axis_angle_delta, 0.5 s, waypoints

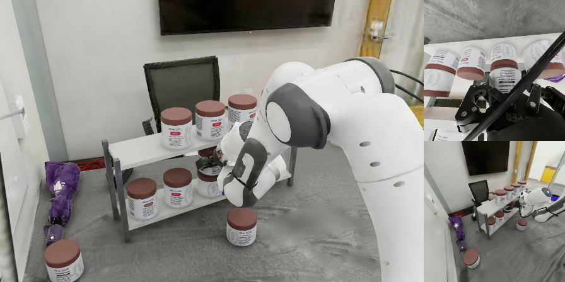R 743 117 181, 72 5 -70, -8 100 0, 86. Camera -259 433 843, 84 -26 -48, -29 -96 0

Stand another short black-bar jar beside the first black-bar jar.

position: -9.2 1.8 0.0; rotation: 0.91 -0.34 0.21 0.1; gripper: 4.6
